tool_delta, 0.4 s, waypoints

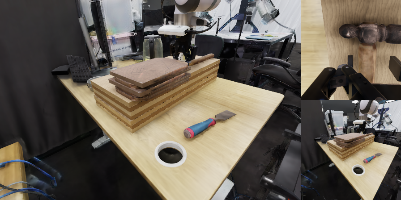R 140 215 688, 0 100 0, -64 0 77, 62. Camera 357, -2 50 86, 100 4 0

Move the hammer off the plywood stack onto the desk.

R501498499500500500499
